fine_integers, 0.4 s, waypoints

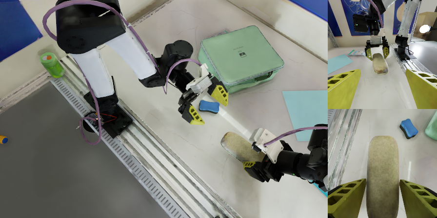R 200 -140 83, -7 59 -81, 99 15 2, 62. L 188 18 154, -9 -99 -9, -100 9 -1, 85. Camera -89 -55 692, 31 30 -90, 71 -70 1
19960,-14036,8322,-17018,-19835,-5749,6223,18807,1800,15381,12021,-13179,11097,8500

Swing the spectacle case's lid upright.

17360,-18574,11733,-17222,-16220,-8870,5814,18536,-3407,12030,12161,-13094,11089,8434
